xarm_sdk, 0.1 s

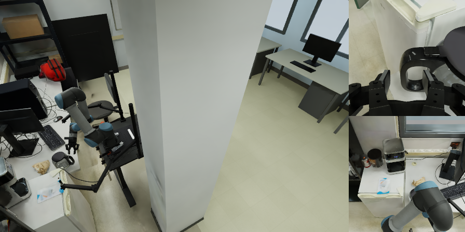R 375 -148 153, 40 67 -63, 86 -51 -1, 43. Camera 105 1412 1740, -38 -64 -67, -86 52 0
arm.set_servo_cartesian([375.1, -147.8, 153.2, -178.9, -51.3, 58.2])
arm.set_gripper_position(435)

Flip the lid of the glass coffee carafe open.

arm.set_servo_cartesian([377.6, -155.9, 176.1, -177.5, -48.3, 47.4])
arm.set_gripper_position(710)
